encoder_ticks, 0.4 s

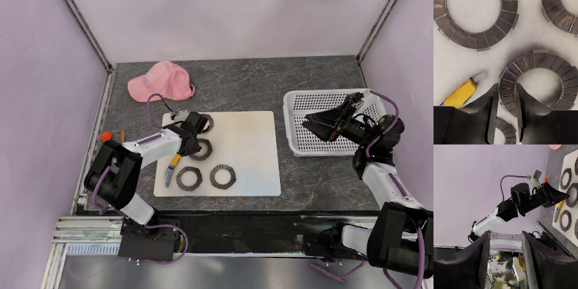R joints -9 74 36 42 -68 90, 297 -172 282, 49 87 4, 8 0 -100, 39. L joints -25 91 48 -27 -24 -45, 295 214 30, 45 23 -86, 42 -91 -2, 20. Camera -133 5 945, 44 10 -89, 11 -99 -6
1950,2887,2453,2524,1275,3067,39,1759,3088,2598,1742,1779,1531,20

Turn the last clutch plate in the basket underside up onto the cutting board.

1950,2887,2453,2524,1275,3067,40,1759,3104,2595,1763,1780,1527,0
